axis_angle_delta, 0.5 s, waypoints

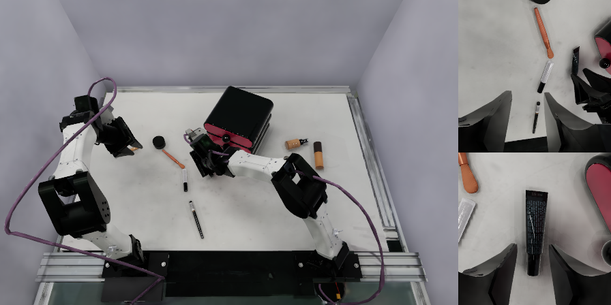R 349 96 40, 53 36 -76, 57 -82 1, 33. L 352 332 164, 42 -27 -87, 41 -79 45, 38. Camera -147 7 965, 51 0 -86, 0 -100 0

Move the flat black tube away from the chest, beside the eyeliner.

right position: 1.0 0.3 -3.2; rotation: 0.15 -0.13 -0.98 4.2; gripper: 3.4
left position: 0.0 0.0 0.0; rotation: 0.94 0.15 -0.32 0.1; gripper: 3.8
